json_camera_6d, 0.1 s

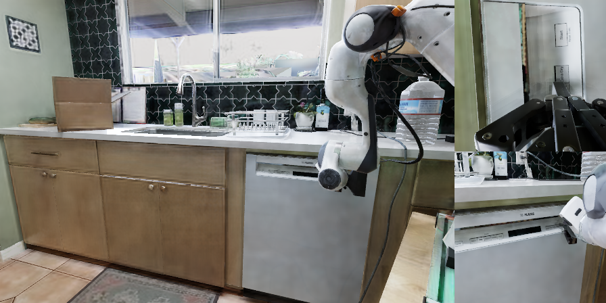R 522 116 1048, 54 7 84, -13 99 -1, 0. Camera 181, 1 -98 -21
{"arm": {"position": [0.522, 0.116, 1.048], "rotation": [0.830, 0.104, -0.548, -0.128, 0.992, -0.005], "gripper": 0.000}}

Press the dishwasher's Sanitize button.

{"arm": {"position": [0.527, 0.123, 1.033], "rotation": [0.820, 0.125, -0.559, -0.170, 0.985, -0.028], "gripper": 0.000}}
